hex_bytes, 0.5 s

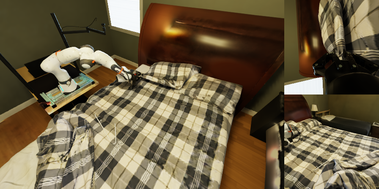R -3 914 1222, 82 27 51, -20 96 -18, 32. Camera 1053, 0 72 70, 100 0 0

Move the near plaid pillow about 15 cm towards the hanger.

9CA92F4F083F7067DAFE8
